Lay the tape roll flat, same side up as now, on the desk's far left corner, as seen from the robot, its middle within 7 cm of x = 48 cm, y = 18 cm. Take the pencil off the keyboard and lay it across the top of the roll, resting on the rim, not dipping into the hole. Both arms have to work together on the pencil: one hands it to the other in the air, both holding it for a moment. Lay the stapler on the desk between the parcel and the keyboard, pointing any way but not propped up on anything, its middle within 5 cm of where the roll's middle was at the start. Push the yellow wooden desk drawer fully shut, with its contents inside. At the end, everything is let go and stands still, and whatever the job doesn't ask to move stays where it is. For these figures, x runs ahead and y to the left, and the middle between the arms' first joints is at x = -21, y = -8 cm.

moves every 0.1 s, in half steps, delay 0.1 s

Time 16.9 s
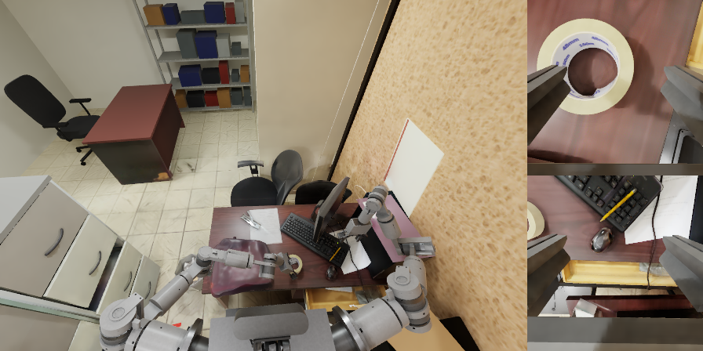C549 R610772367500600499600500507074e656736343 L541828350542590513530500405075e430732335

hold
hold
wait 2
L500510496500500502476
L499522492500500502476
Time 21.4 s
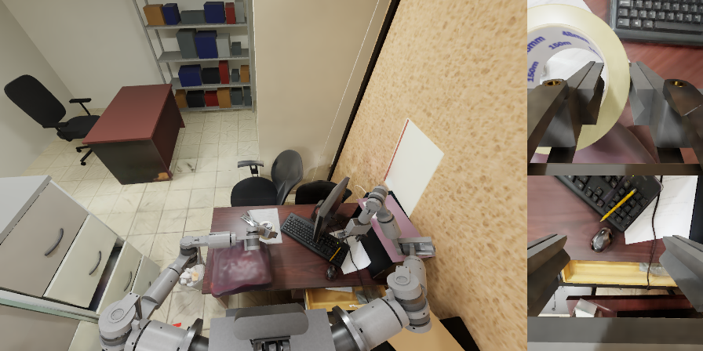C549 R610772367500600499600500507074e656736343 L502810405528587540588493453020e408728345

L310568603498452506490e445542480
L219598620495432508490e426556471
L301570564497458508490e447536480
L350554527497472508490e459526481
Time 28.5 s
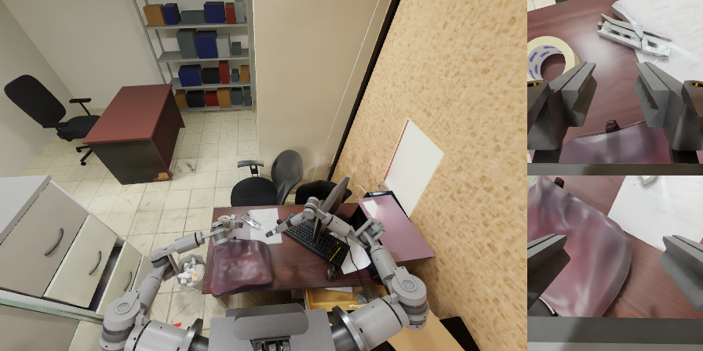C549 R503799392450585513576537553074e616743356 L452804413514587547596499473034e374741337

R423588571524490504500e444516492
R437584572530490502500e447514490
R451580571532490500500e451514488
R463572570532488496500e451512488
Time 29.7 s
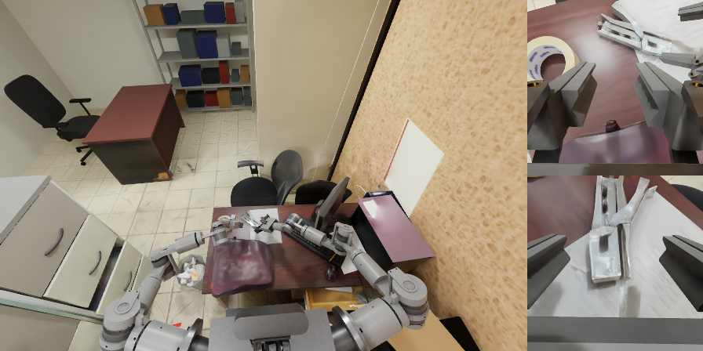C549 R482834430447569549560490579074e590748350 L452804413514587547596499473034e374741337

R500500502
hold
hold
hold
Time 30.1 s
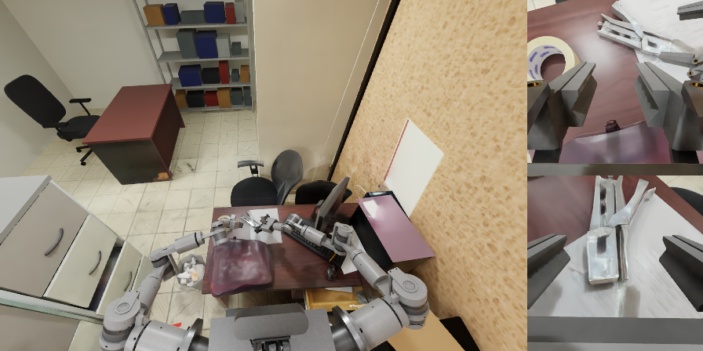C549 R482834430447569549560490579074e590748350 L452804413514587547596499473034e374741337

R500502500500500500492
R498504500498500500492
R498504500498500500494
R498504500e491520479
R498504500e490524473
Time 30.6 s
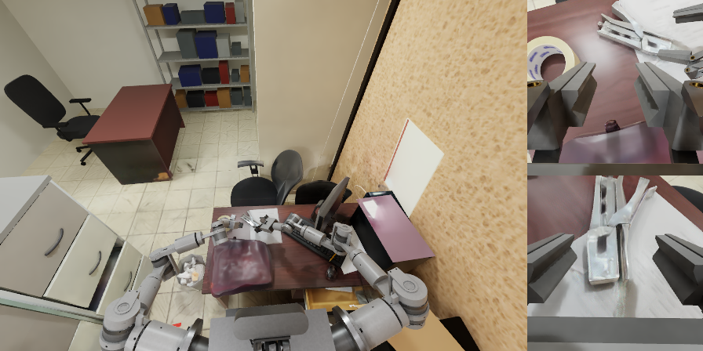C549 R481834431447569549559490580065e589749349 L452804413514587547596499473034e374741337

R498508496
R500508498
R500504500
R498504500e489514481
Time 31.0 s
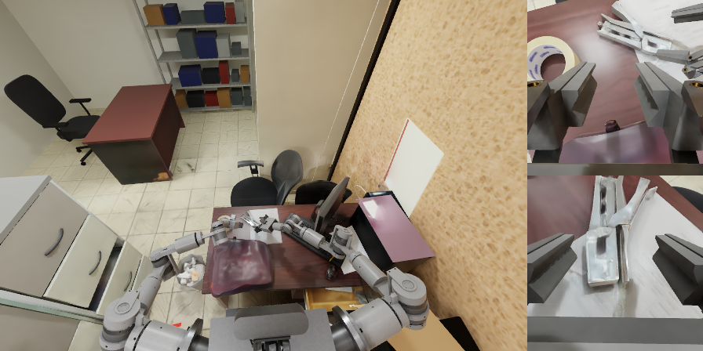C549 R481835431447569549560489580065e587751346 L452804413514587547596499473034e374741337

R498506500500502500500e487514479
R498508496
R498504498
R498504500
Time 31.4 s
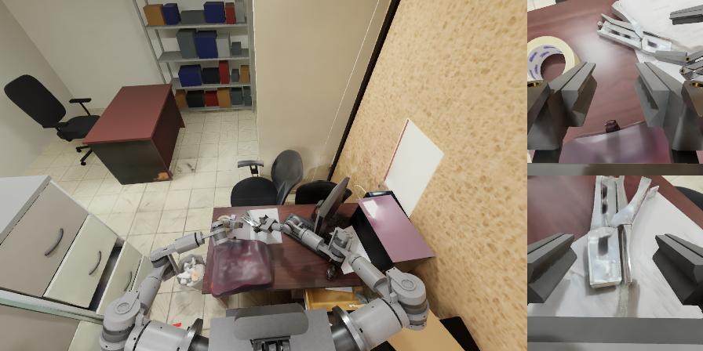C549 R481836431447569549560490579065e585753344 L452804413514587547596499473034e374741337

R500506500
R498506500498500502500
R498504500
R500504500
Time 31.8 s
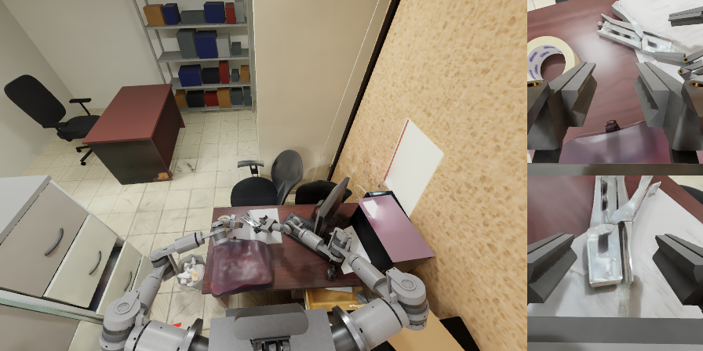C549 R481837431447569549560491579065e584753343 L452804413514587547596499473034e374741337

R498504498e491506487
R498506498e489506487
R498508498
R500506500
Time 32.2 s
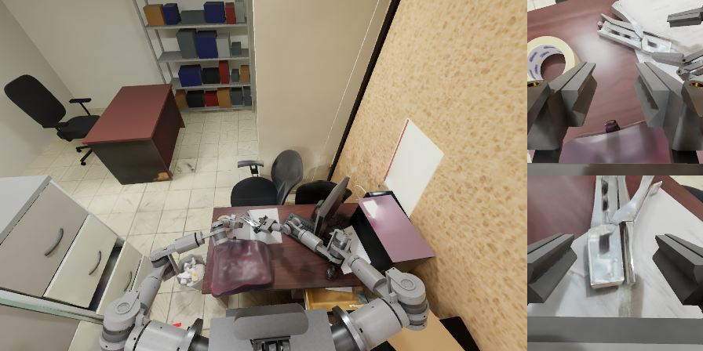C549 R480838431447569549560491579065e583754342 L452804413514587547596499473034e374741337

R498504500
R498504500
R498504500498502500500
R498506500
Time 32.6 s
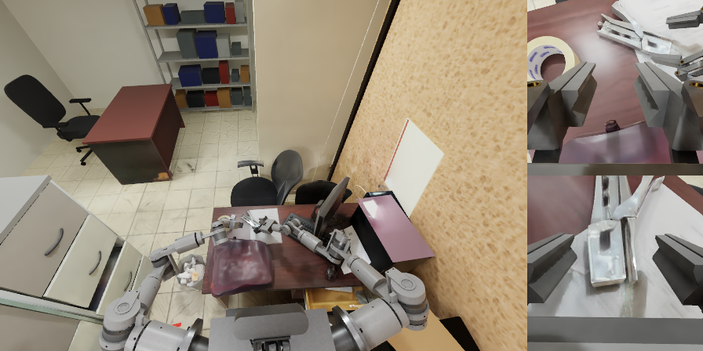C549 R480840430447569549561491579065e582754341 L452804413514587547596499473034e374741337

R498504500
R498504498
R498506500
R498506500
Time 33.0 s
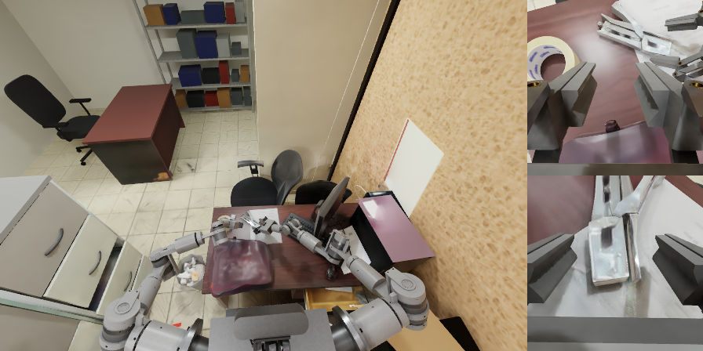C549 R480841430447570548561492579065e580754341 L452804413514587547596499473034e374741337

R498504500
R498504500
R498504498e493506489
R500504498e493506489
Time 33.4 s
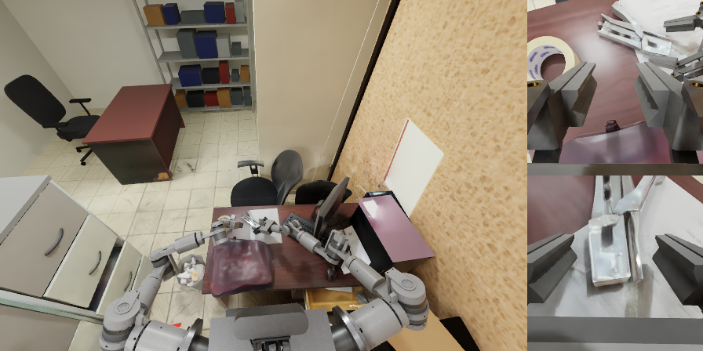C549 R479841431447570549561491579065e579753340 L452804413514587547596499473034e374741337

R500506498
R500506500
R500504500
R500504500
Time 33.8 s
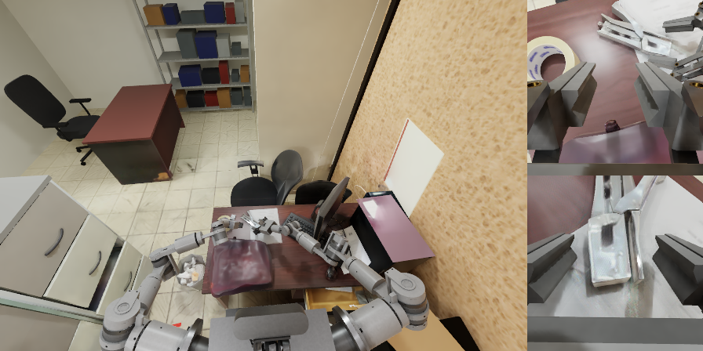C549 R480842430447570549561491579065e578754339 L452804413514587547596499473034e374741337

R500506500
R500506500
R500504500
R500504500
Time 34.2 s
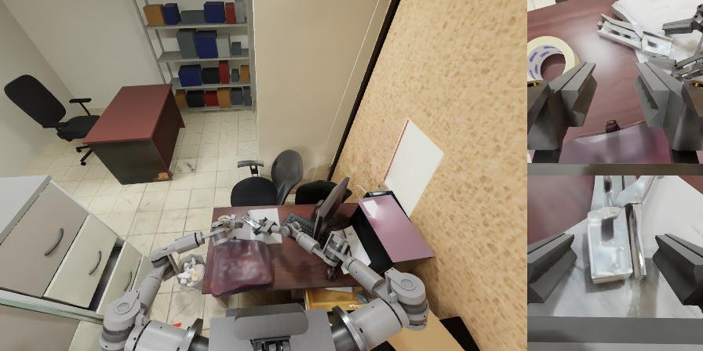C549 R480844430447570548561491579065e577754339 L452804413514587547596499473034e374741337

hold
R498504498
R500506498
R500504500
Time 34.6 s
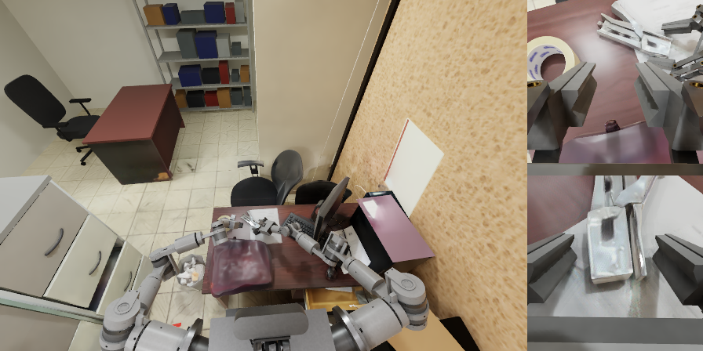C549 R479844430447570549561491579065e576753339 L452804413514587547596499473034e374741337

R500504500
R500506500
R500504500
R500504500
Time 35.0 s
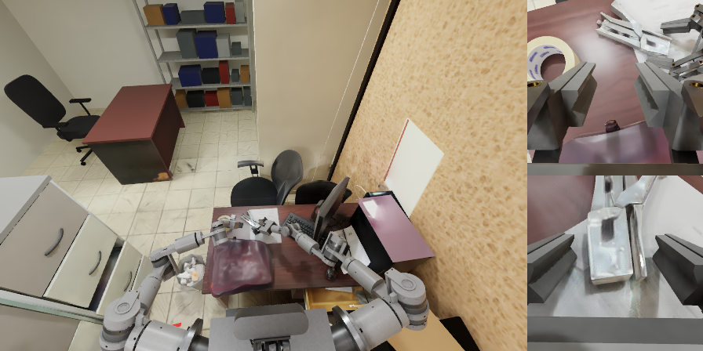C549 R479844431447569549561492579065e575753338 L452804413514587547596499473034e374741337

R500506500
R500504498
R500500500
R500500500
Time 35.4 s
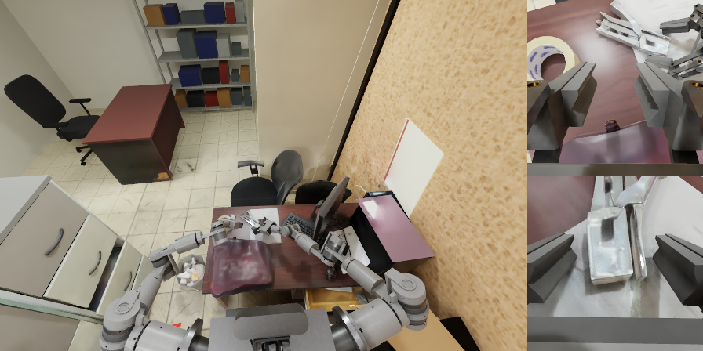C549 R479844431447569549562492578065e574753338 L452804413514587547596499473034e374741337

hold
hold
hold
R500496500500500500495
R500490498500500500495
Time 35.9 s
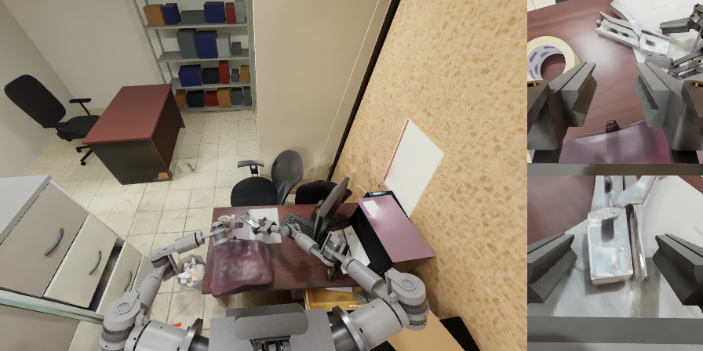C549 R479844431447569549562492578065e574753338 L452804413514587547596499473034e374741337

R502494500500500500460
R502498502500500500460
R500500500500500500460
R500500500500500500460
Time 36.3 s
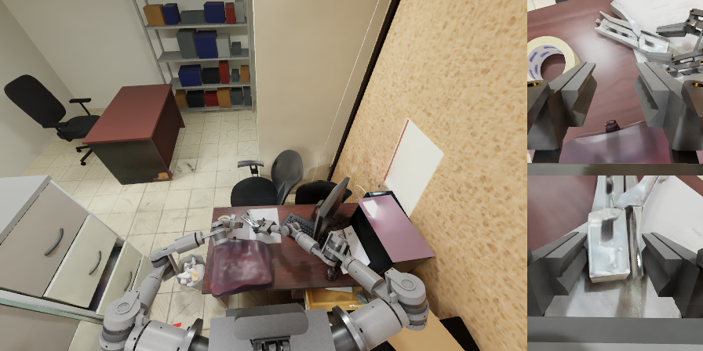C549 R479843431447569549561492579046e575753339 L452804413514587547596499473034e374741337

R500500500500500500460
R500500500500500500460
R500482500
R500464500
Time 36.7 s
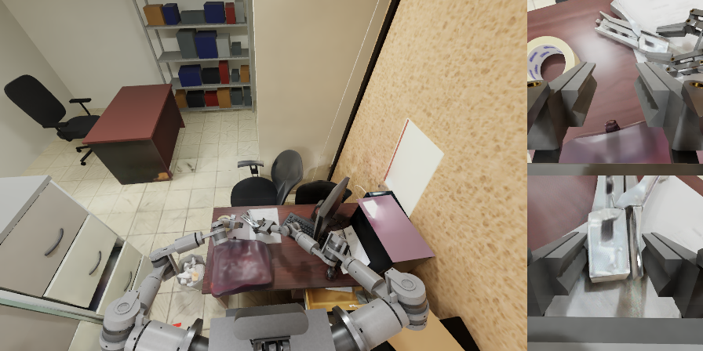C549 R479843430447570548562492578046e577753339 L452804413514587547596499473034e374741337

R502432502
R502406504
R517402489502506498490
R530408468500516498490
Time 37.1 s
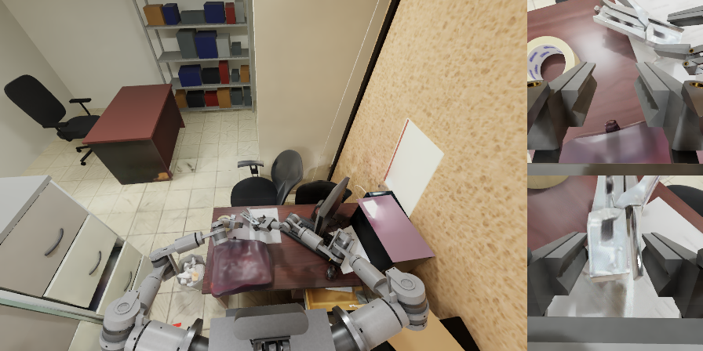C549 R480828429448570548563493578046e586754342 L452804413514587547596499473034e374741337

R539418453500524496490e532530474
R546428441498530496490e513534461
R549430437498532498490
R547430435498534498490
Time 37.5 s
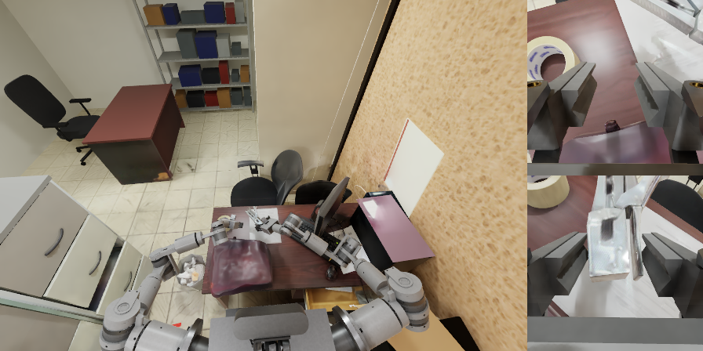C549 R487813419458572555575493566046e592759339 L452804413514587547596499473034e374741337

R545428435498534496490
R545430435498532498490
R524460466500518500490
R505490492
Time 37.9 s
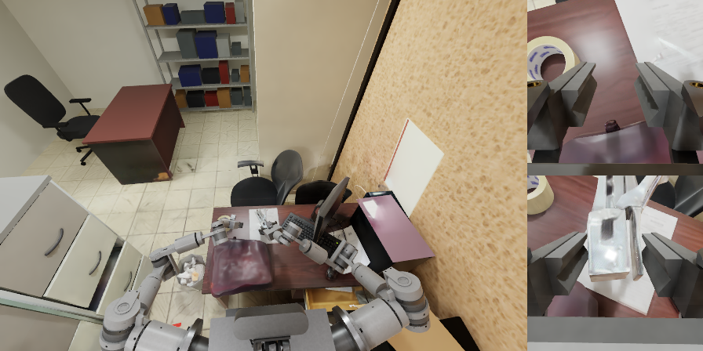C549 R497797404475574563590493544046e587762333 L452804413514587547596499473034e374741337

hold
hold
hold
R502504496498502500490e498500500
R509518481494508498490e498500498
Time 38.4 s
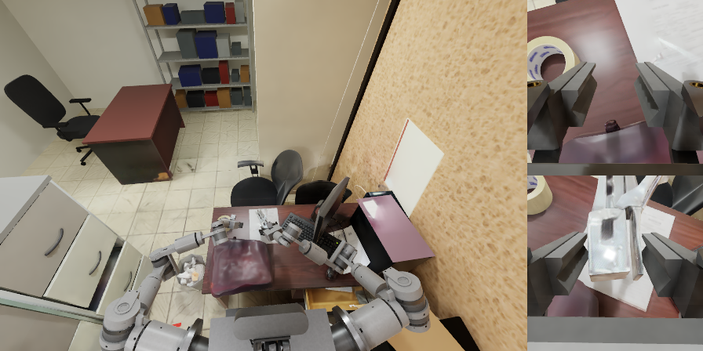C549 R498797404476574563590493542046e586762332 L452804413514587547596499473034e374741337

R521536459490514497490e496504494
R530548442488522497490e497506490
R541554433488528495490e495506490
R549552427490530493490e495508488
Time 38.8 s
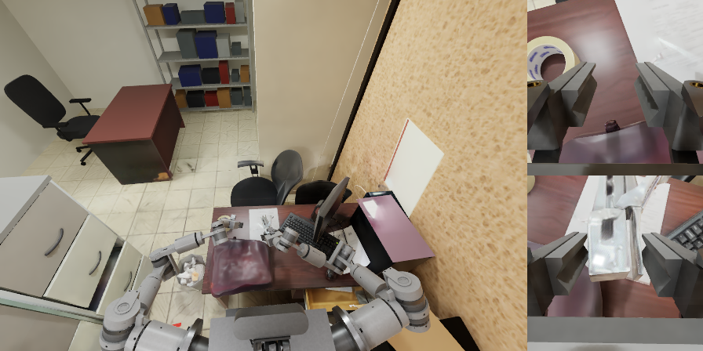C549 R504805394487579560596495529046e585762331 L452804413514587547596499473034e374741337

R557548428492532493490e495508488
R559540430494534494490e495508488
R556532440498532494490e493506489
R550522449500526494490e497506490
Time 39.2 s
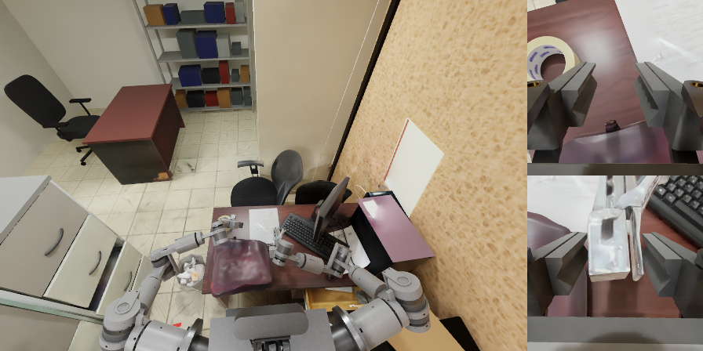C549 R516815379505582556600492503046e583764329 L452804413514587547596499473034e374741337

R539514463502520496490e497504492
R522506477502512498490e498502496
R509502493e500500500
hold
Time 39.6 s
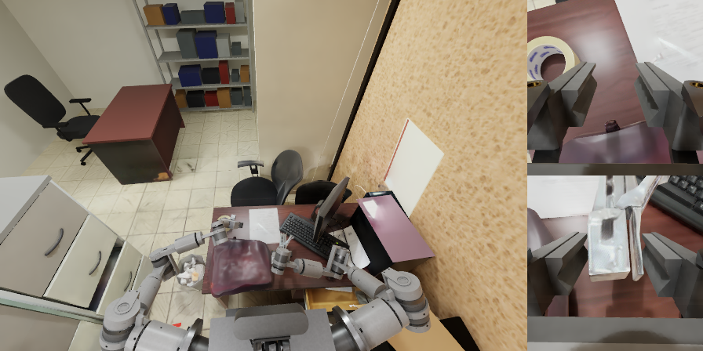C549 R523817372514582556599489490046e583765327 L452804413514587547596499473034e374741337

hold
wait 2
R502506494500502500490e500502498
R512520477500510500490e497504492
R521534459500520500490e493508483
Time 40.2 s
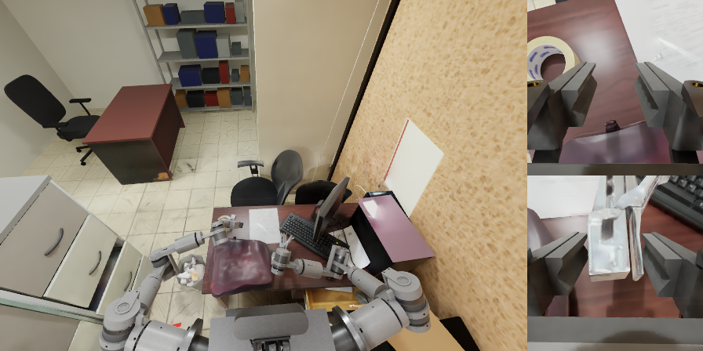C549 R524818371515581556599490488046e582765327 L452804413514587547596499473034e374741337

R530544446502526500490e492510477
R534546440504528500490e490512475
R536542442506528498490e490510475
R534534448506526498490e488508475
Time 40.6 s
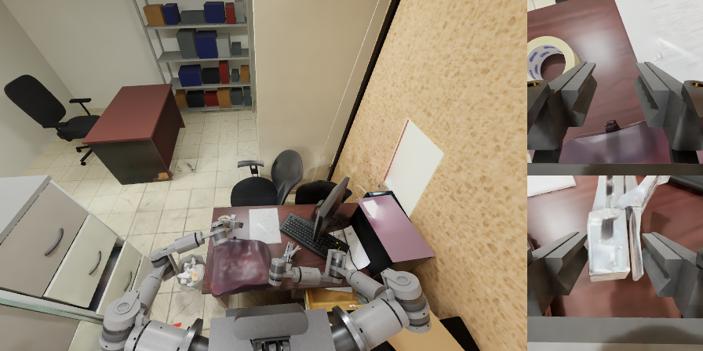C549 R531827360526580554594491467046e581767322 L452804413514587547596499473034e374741337

R527526458506520498490e491508479
R518514475506510498490e495504488
R507504490e500502496
hold
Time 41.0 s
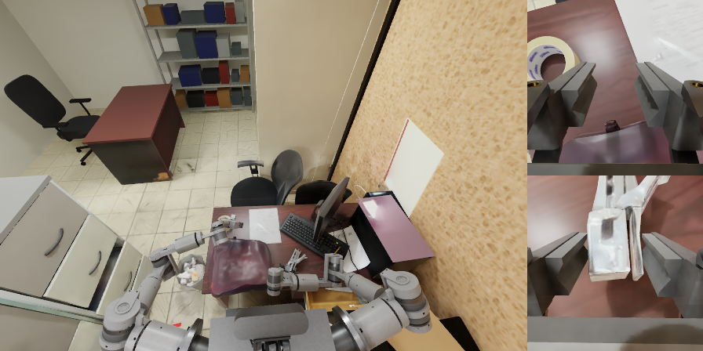C549 R536832352534578553589492455046e579768319 L452804413514587547596499473034e374741337

hold
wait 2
R500508502
R500516502
R500518500
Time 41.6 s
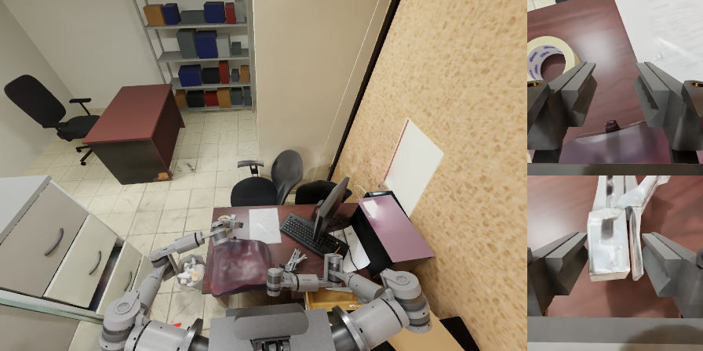C549 R536832352533578553589492455046e579768319 L452804413514587547596499473034e374741337

R500518500498502500490e504512472
R500518500e504514468
R500520498
R498512500
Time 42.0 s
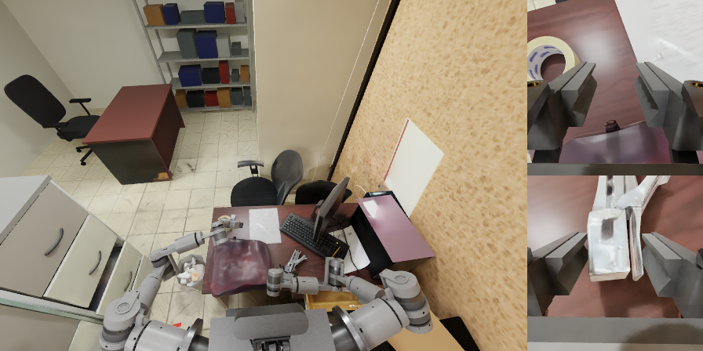C549 R536837352534578553589492455046e580770314 L452804413514587547596499473034e374741337

R498508500
R500512500
R500514500e506510476
R500514500e504510474
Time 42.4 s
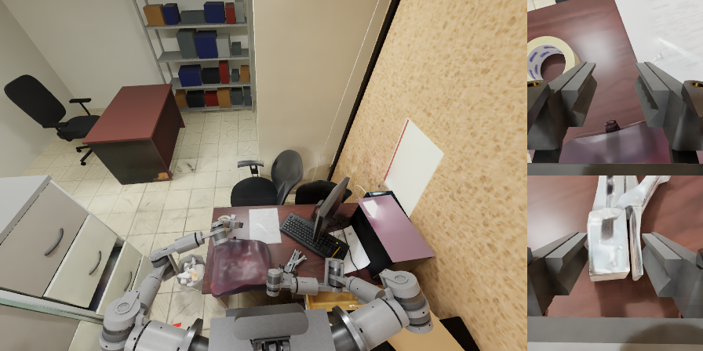C549 R536839353534577553589492454046e580771313 L452804413514587547596499473034e374741337

R500514496
R500514498
R500510500
R500506500
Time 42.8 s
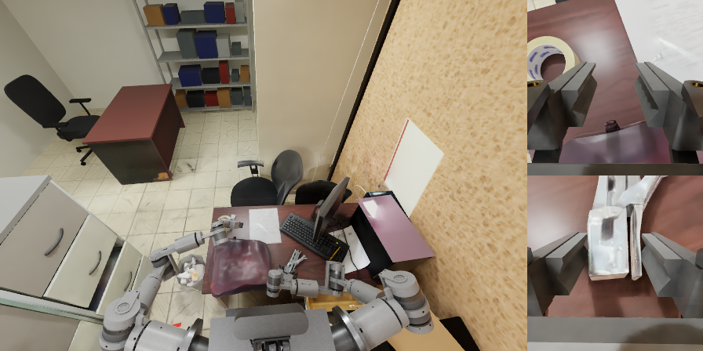C549 R536841353534577553589492455045e580772310 L452804413514587547596499473034e374741337

R498506498e501506484
R498508498e501506482
R500510498
R500508500
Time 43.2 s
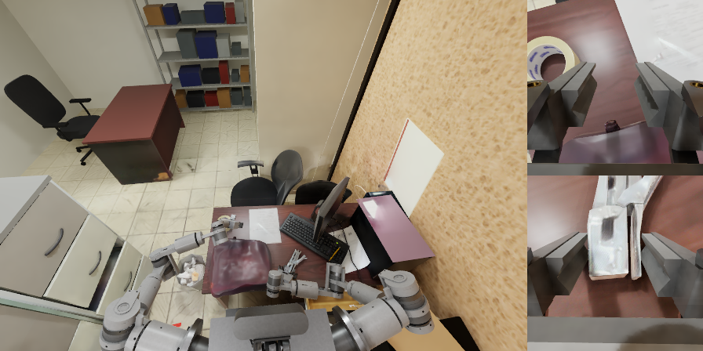C549 R536843353534577554589492455045e580773308 L452804413514587547596499473034e374741337

R500508498
R500504498
R498504500
R500506500
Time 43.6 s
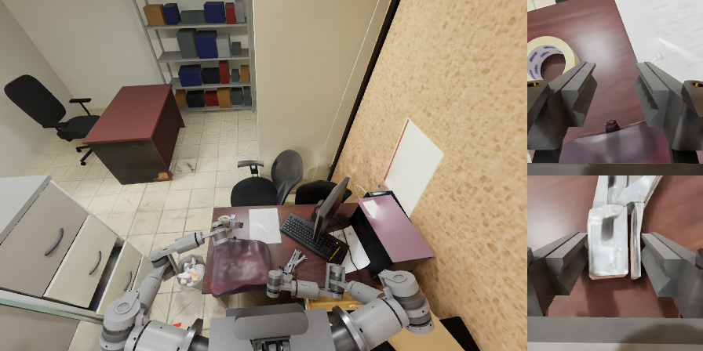C549 R536844354534577554589492455045e580773307 L452804413514587547596499473034e374741337

R500500500
R500500500
hold
hold
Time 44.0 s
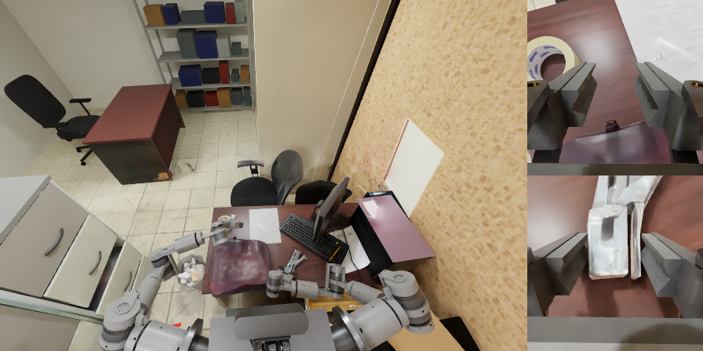C549 R536844354534577554589492455045e580773307 L452804413514587547596499473034e374741337

hold
R500502498500500500520
R498502498500500500520
R498482500500500502519
R500464500500498500508
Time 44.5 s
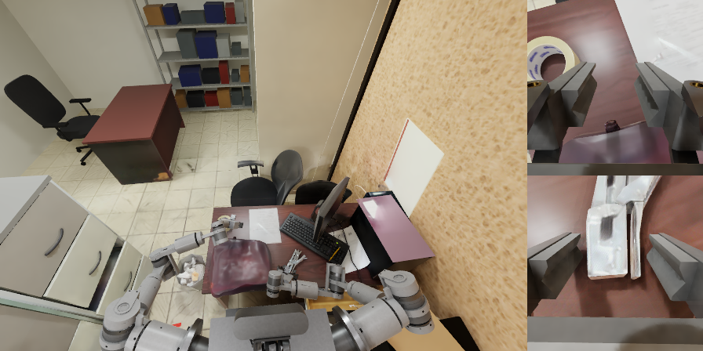C549 R536843353534577553589492455060e580773308 L452804413514587547596499473034e374741337

R500452500
R500442500
R509426481492498501460
R519414461486496501460
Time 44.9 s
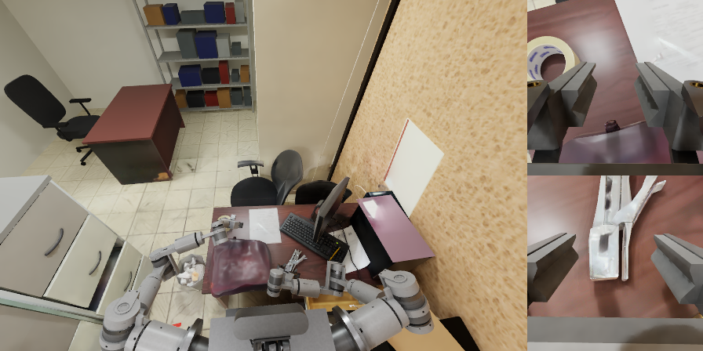C549 R536832352534578553589491456058e581772310 L452804413514587547596499473034e374741337

R514450477492498501460
R502490496498500500468
R500500500500500500487
hold
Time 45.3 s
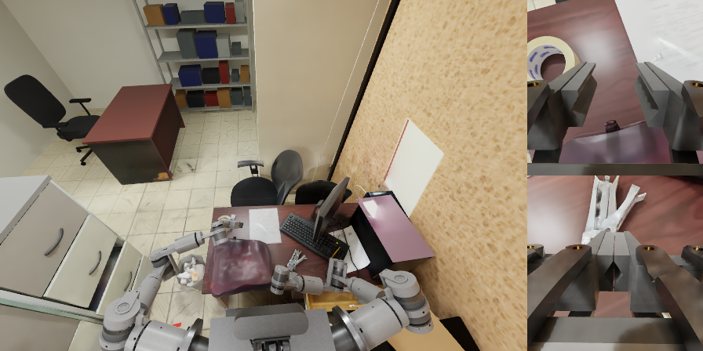C549 R538823348532581549590490458000e581771313 L452804413514587547596499473034e374741337

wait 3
R500504496496498500500e502500502
R505516484490496497500e506500506
R510530471480494497500e513500511
R515540457470490496500e521500518
